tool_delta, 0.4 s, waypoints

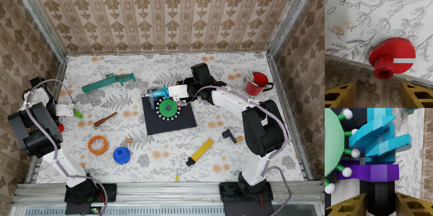R 53 844 576, -56 69 46, -15 -63 76, 27. L -515 905 463, -28 96 1, 29 10 -95, 44. Camera 965, -2 87 50, 100 2 0

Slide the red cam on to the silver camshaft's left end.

R500500500500500500498 L510508532496502501501
